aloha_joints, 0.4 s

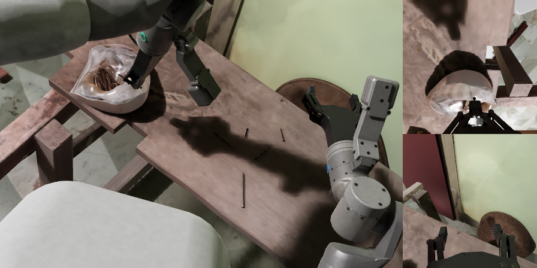R joints 9 8 4 -116 7 54 9, 568 -234 176, 95 13 -30, 13 -99 -1, 72. L joints -109 6 129 -59 -34 24 -74, 534 108 89, 5 16 -99, -95 32 0, 1. Camera -5 -7 876, 52 -3 -86, 24 -96 17
[-1.902, 0.113, 2.258, -1.033, -0.598, 0.412, -1.291, 0.01, 0.164, 0.141, 0.068, -2.020, 0.122, 0.936, 0.155, 1.00]

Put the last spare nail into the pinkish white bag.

[-1.926, 0.276, 2.317, -1.146, -0.422, -0.028, -1.175, 0.00, 0.164, 0.141, 0.068, -2.020, 0.122, 0.936, 0.155, 1.00]
